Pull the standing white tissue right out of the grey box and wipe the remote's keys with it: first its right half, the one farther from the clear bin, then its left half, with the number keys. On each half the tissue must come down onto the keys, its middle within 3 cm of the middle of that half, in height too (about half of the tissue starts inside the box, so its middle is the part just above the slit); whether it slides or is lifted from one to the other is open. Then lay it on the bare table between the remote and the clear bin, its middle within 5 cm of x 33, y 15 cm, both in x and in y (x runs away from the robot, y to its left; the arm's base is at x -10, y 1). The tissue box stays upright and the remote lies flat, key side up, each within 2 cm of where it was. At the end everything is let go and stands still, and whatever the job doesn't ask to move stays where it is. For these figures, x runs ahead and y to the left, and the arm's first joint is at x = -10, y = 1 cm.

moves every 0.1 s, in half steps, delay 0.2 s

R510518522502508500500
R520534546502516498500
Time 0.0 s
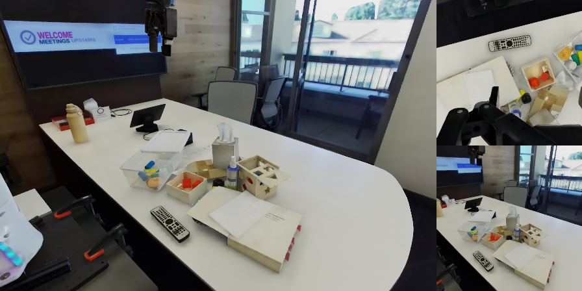C526 R456515410487599499444493583087e373447333

R518534544502516498500
R522542558502520500500
R525546568504524500500
R529550578504528498500
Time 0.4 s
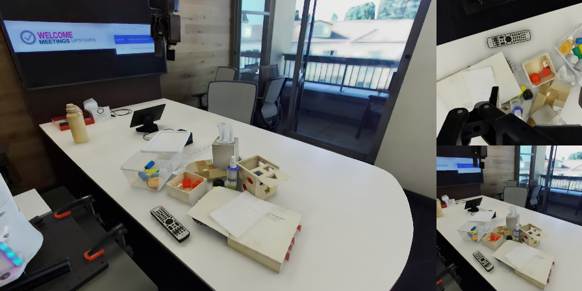C526 R459519414488599500448494585087e375447336

R524538564504522500500
R525538566504524500500
R529536572504526500500
R535540580504530498500
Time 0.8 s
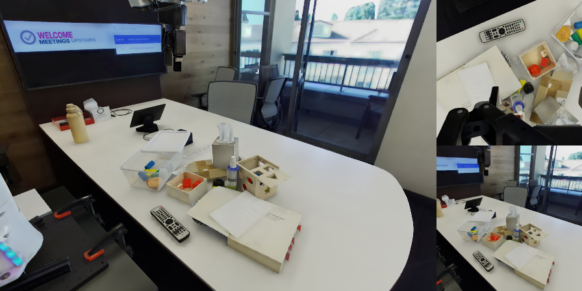C526 R462527423489599503457493590087e380447341

R529530568504524498500
R529536570504524500500
R531538574504526500500
R535542582504528500500
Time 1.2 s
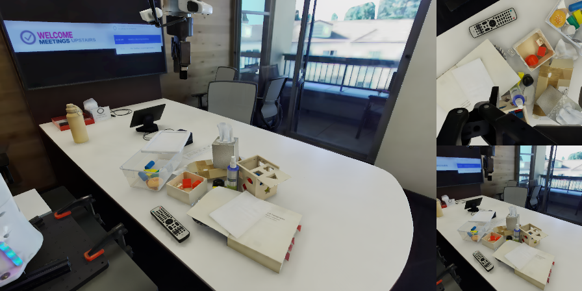C526 R466533431491599505467492594087e384448346

R529532568504522500500
R531536572504524500500
R533538576504526500500
R537544584504530498500
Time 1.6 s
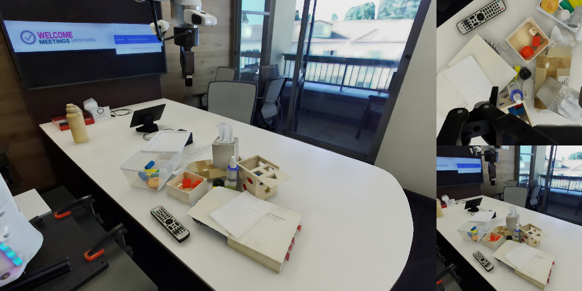C526 R470540440493599508477491597087e389450352

R529534570504524500500
R531538572504524500500
R533540574504526500500
R537544582506528500500
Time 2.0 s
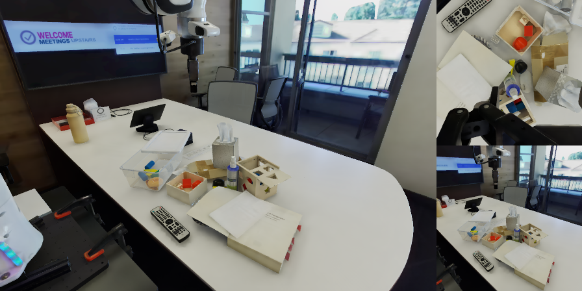C526 R474546449495599510488490599087e394452359

R529534570504522500500
R531538574504524500500
R533540578504526500500
R537544586506528498500
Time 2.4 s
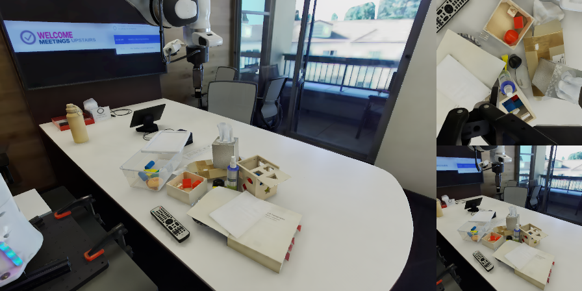C526 R478553457497599511499489599087e399456365

R531536570504522500500
R533540572504524500500
R537542574504526500500
R541546584506530498500
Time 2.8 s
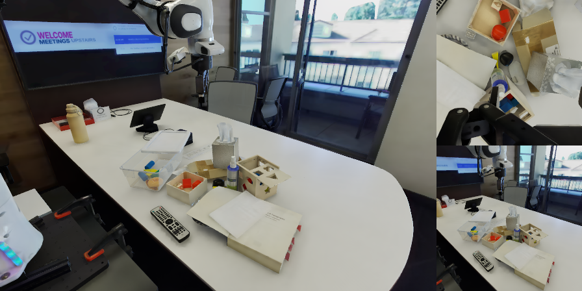C526 R481559466500599513510487599087e404461372

R535536570504524498500
R537540572504524498500
R541542574504526498500
R545546582504528498500
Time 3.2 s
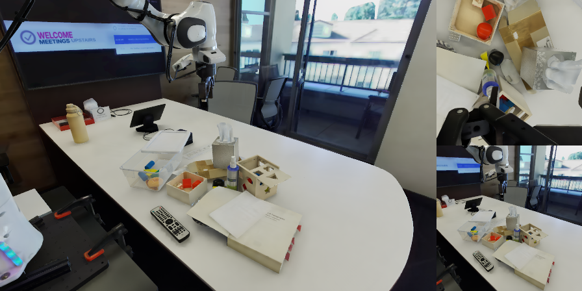C526 R485566475502599515521485597087e408467379

R537538568504522498500
R539542572504524498500
R541544576504526498500
R543544580504528496500
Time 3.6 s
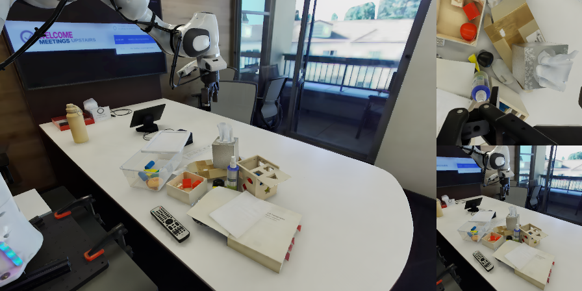C526 R489572484504599516531484594087e411475386

R537538570504524498500
R534536564504520498500
R532530558504518498500
R530524552504518498500
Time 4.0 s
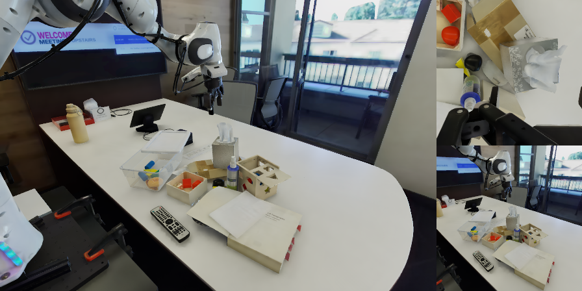C526 R493579492507598517541482590087e414483392

R526520546502516498500
R520516540502514500500
R516512534500512500500
R512510528500510502500
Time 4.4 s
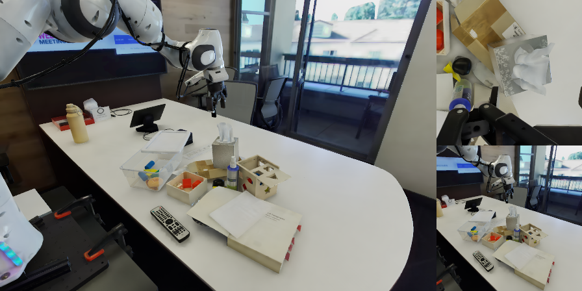C526 R496583498510598518546480586087e416491396

R512508526500510502500
R510508524500510502500
R510508522500510502500
R506506518500508502500
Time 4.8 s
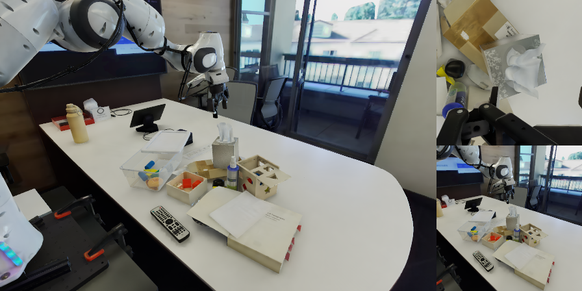C526 R498585501511598518549479584087e417496398

R504504512498506502500
R500500508
R500498506
R500496504
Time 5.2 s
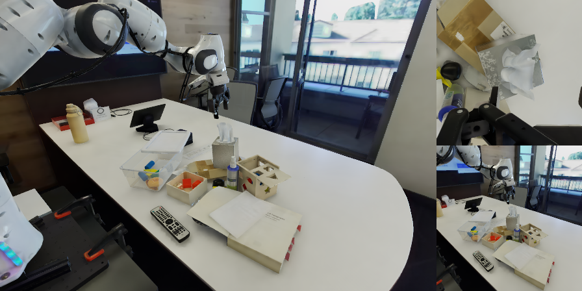C526 R499587503512598518551478583087e418499399

R500496504
R500498504
hold
hold
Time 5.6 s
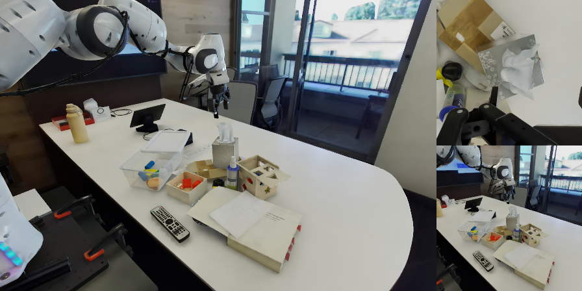C526 R499586504511598517552479583087e418501400

hold
hold
hold
hold
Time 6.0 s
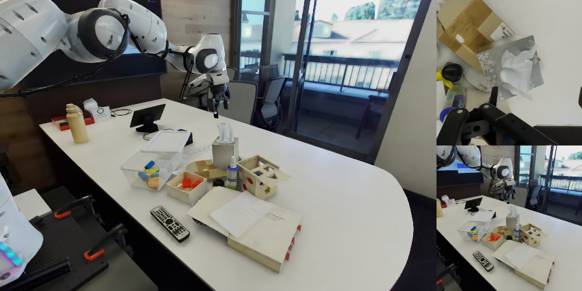C526 R499586504511598517553480583087e418502400

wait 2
R504520496500504500488
R510544496500508500488
R512572498500508500478
R514592504502506500487
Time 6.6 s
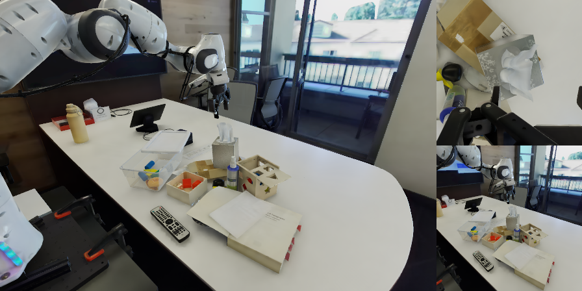C526 R500587504511598517553480582080e418503401

R514582510504504498474
R516566512506502496484
R514536512506502496460
R514514512506500496460
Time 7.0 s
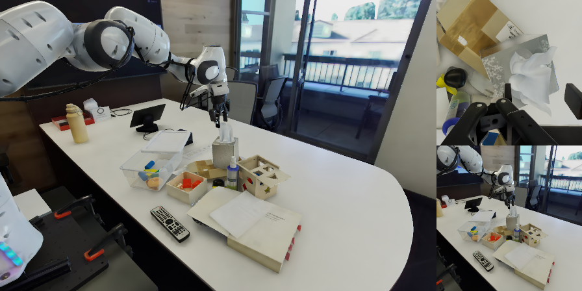C526 R500599503510598515556482581058e419508402

R512500510504500496460
R512496508504500498464
R510498506504500498473
R508500506504500498483
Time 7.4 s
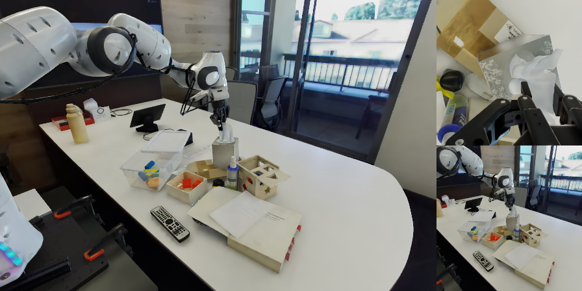C526 R500602503511598515556481581021e419511402

R508502504504500498493
R506502504
R502502504
hold
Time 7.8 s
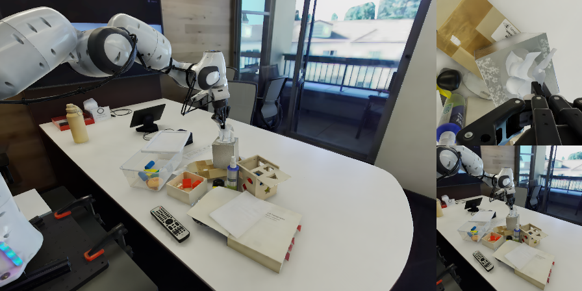C526 R501602504512598516556480580003e419511402

hold
R496500502
hold
hold
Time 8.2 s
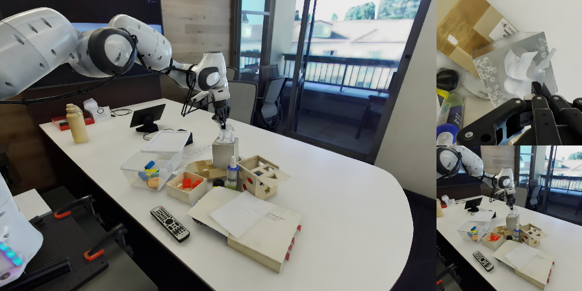C526 R502602504512598517556479580002e420511402

R498482498
R500466498
R500440496
R498416496
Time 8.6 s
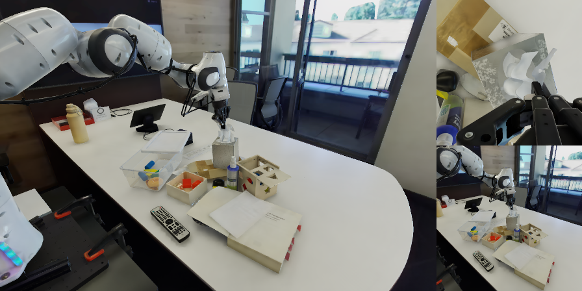C526 R502602505512598517556479580002e420511402

R494382492
R490358486494500504498
R468362454494500504498
R449376424494500504498
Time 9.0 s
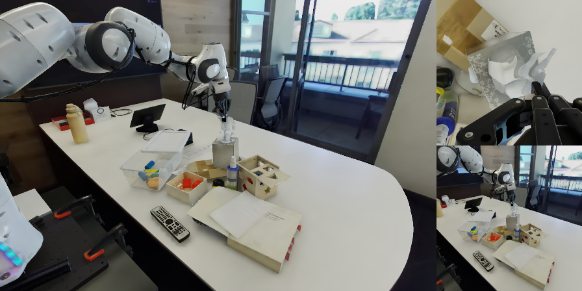C526 R503591506513597520556476580002e419507401

R451422422492500504498
R455458430490500504498
R466486448492498500498
R478502460492498500498
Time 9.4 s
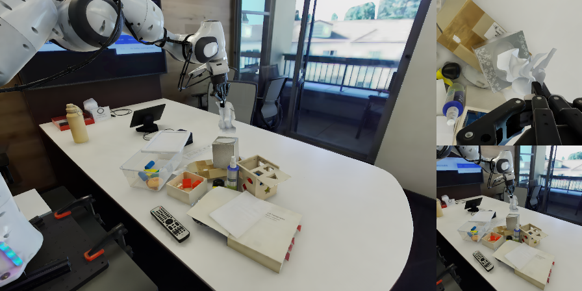C526 R500574503512597520557477579002e416494398

R486504468494498498498
R492500474494498498498
R494496476494498498498
R494498482
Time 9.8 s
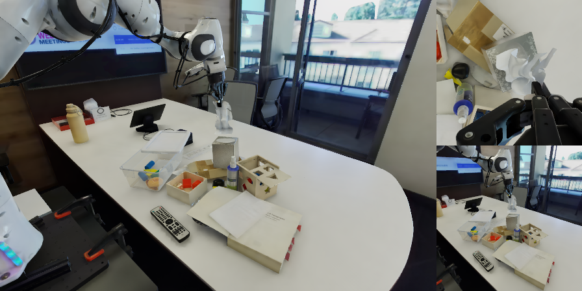C526 R497574500511598519557478579002e414489396

R496502488
R498504494
R500504498
R502504502
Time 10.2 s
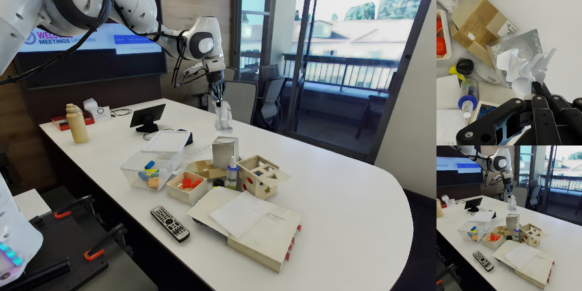C526 R496573497512598517556479580002e413486395

R502502502
R502500504
R502500504
R502500504
R502500504
R502500504
R502500504
R502500504
R496510476500490500498
R488518450498482500498
R481526422496476500498
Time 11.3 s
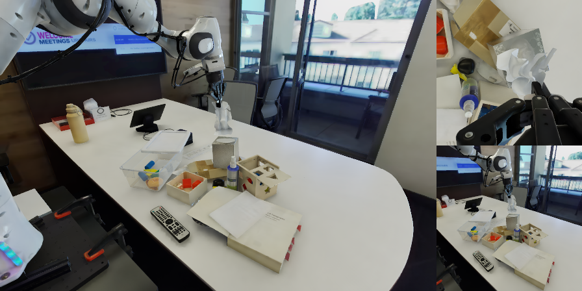C526 R496573496512598517556480580002e413486395

R473526402496472500498
R465522392496472500498
R457518390498470502498
R451518390498470502498
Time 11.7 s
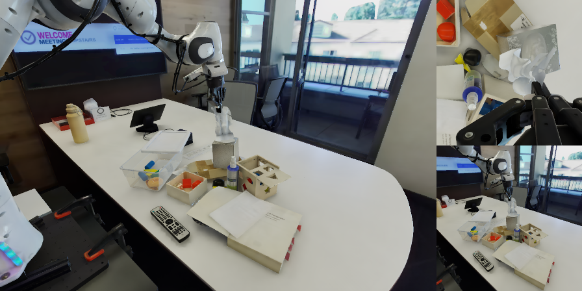C526 R496578488511598515546482587002e412482392

R447518390498468502498
R447518390498468502498
R449518390498468502498
R451518392498468502498
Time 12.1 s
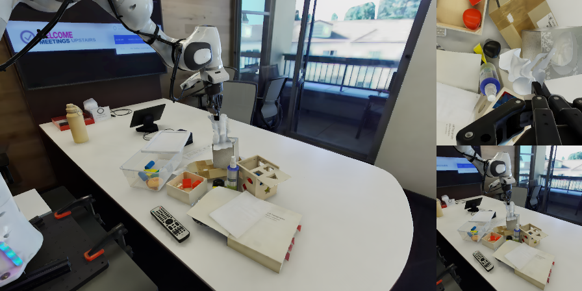C526 R493582474508599514533484593002e411474385

R451518394498470500498
R453518394498470500498
R453518396498470500498
R453518396500468500498
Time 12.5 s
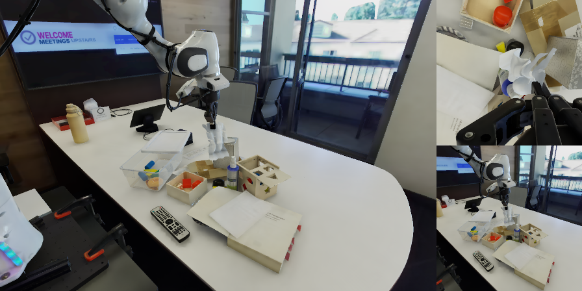C526 R489586460506599512518487598002e409468379

R455516396500468500498
R455516396500470498498
R457516398500470498498
R455518400498470498498
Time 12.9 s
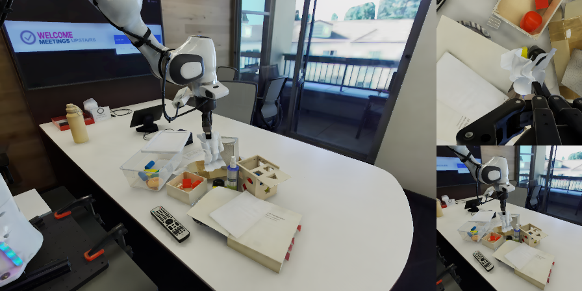C526 R485591444503599510500490600002e408463372

R457518400498468500498
R459522402498468498498
R461526404498468498498
R461528406500470498498
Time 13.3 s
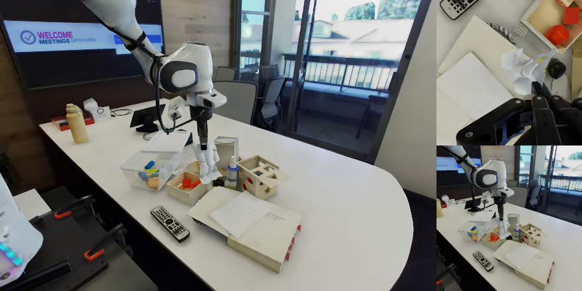C526 R481595432501600508487492599002e406460367

R461534408498470498498
R463536410498468498498
R465538414498468498498
R467544418498468498498
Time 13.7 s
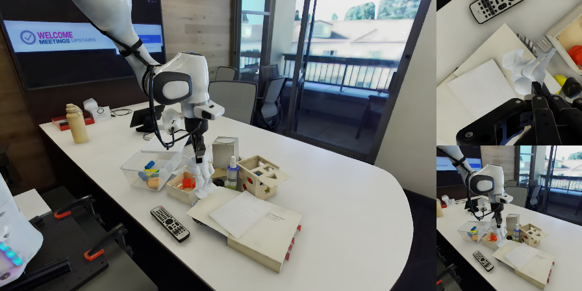C526 R477601418500600506471494596002e406458364

R469548420500468496498
R471552422500470496498
R473558426498470498498
R475564428498470498498
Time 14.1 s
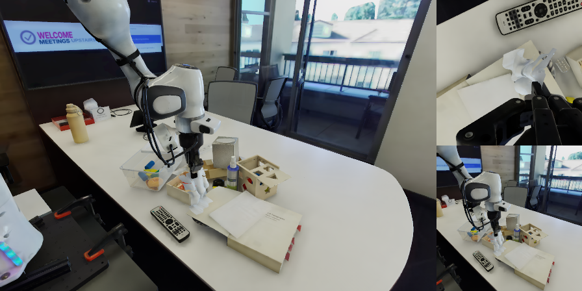C526 R474609406499600504456496590002e408459362

R480564436498470498498
R484550454498478498498
R488544460500482498498
R490536468500484498498
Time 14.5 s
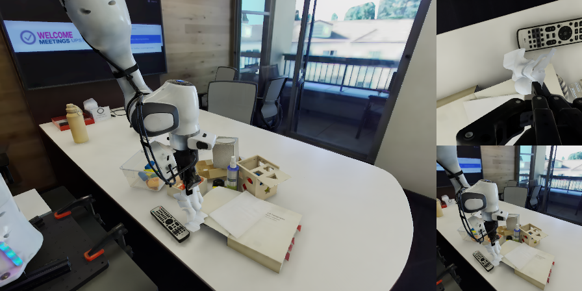C526 R470617395499600502444498583002e412460361

R490532470500484498498
R490530472500486498498
R492526478502490498498
R492522482502492498498
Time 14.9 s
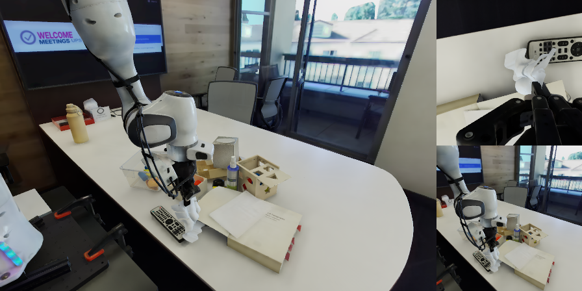C526 R469623389499600500436499577002e416463361

R494518484502492498498
R494516484502494498498
R494514486502494496498
R494514486502494496498
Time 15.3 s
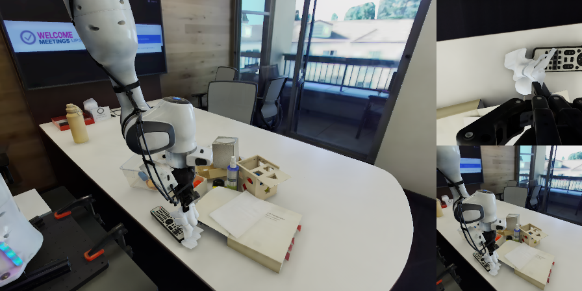C526 R468626387499600499434500575002e418464361

R494510490
R496506492
R498504494
R498502496
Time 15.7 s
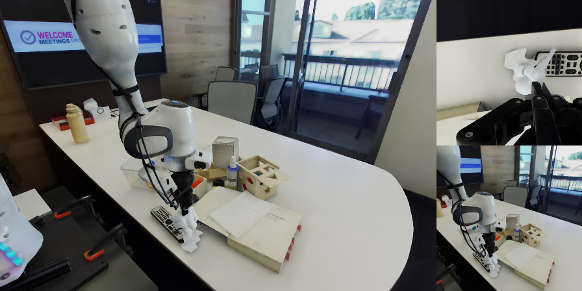C526 R468628386499600499432500573002e419465361

R498500496
hold
hold
hold
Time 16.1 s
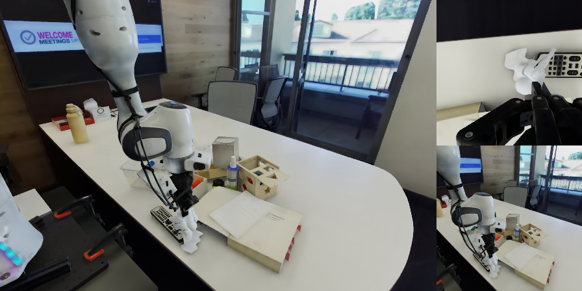C526 R468628385500600500431500573002e419465361

hold
hold
hold
hold
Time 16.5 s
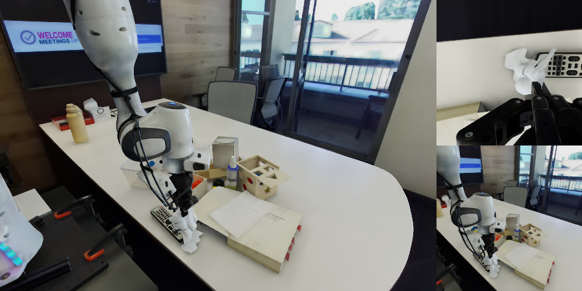C526 R467628385500600500431500573002e420466361

R494522504
R490544506
R480570514
R472592522
R476582522
R476574532
R476562542
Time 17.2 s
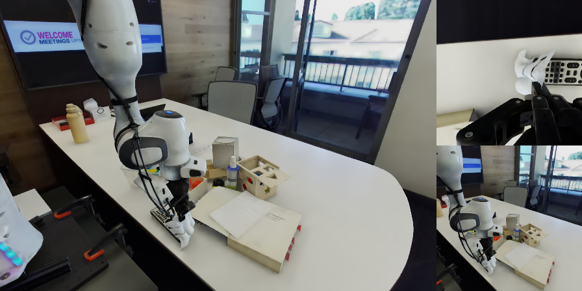C526 R464635386500600501430500571002e424470364

R472552550498506500498
R466548554498506500498
R464544556498508500498
R462544556498508500498
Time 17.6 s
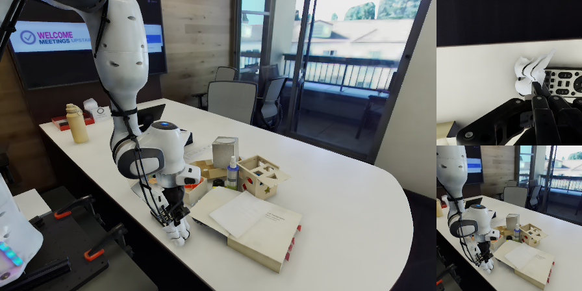C526 R459643391500600501429499570002e427476370

R460542556498508500498
R456538558498508498498
R452528562498508498498
R449520566498506498498
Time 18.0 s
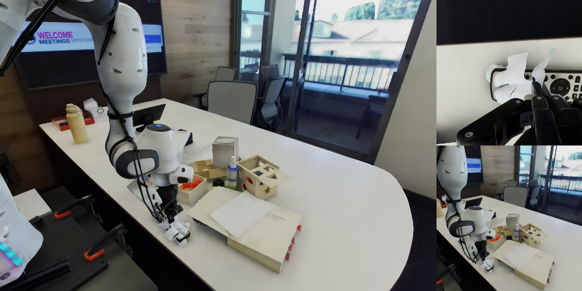C526 R452648399499600501429499571002e426480377

R447512568498506498498
R447510570498508498498
R447508568498508498498
R445510568498508498498
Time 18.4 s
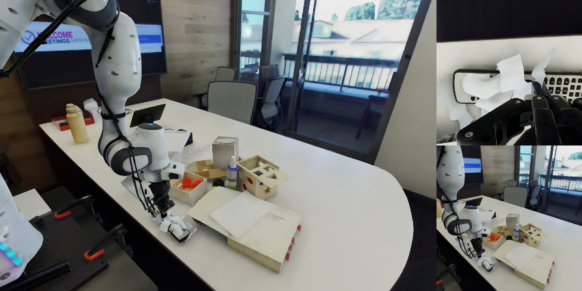C526 R443650408499600501429499570002e421482384

R445510566498508500498
R445510566498508500498
R442510564498508500498
R440510562496508500498
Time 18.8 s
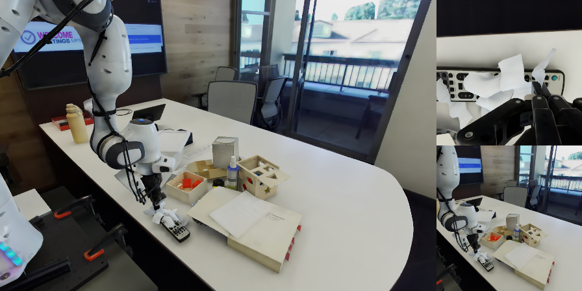C526 R434649418500600501429499570002e414482391

R432508561496496500498
R426504559496486502498
R436502548494484502498
R436500546494482500498
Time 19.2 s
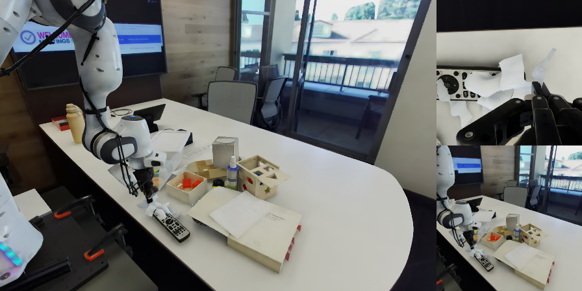C526 R425649428500600502427499568002e406482396

R432496547494478500498
R438494540494478500498
R436492542494474500498
R436488542494472500498
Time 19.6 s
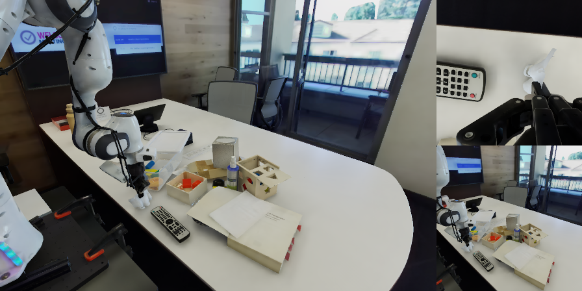C526 R413649435500600502419498559002e399482400

R444486538494474498498
R476494520494482498498
R506504500494490498498
R538516484494496498498
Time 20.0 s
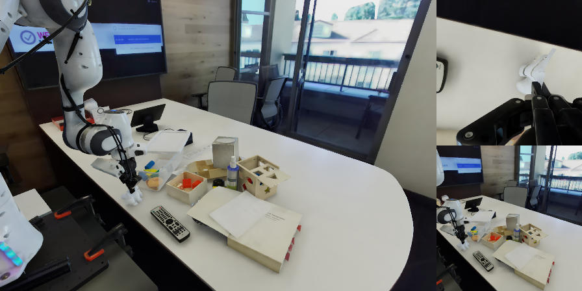C526 R403648442499600502412498547002e392482402

R558526474
R548524476
R546528478
R540530484
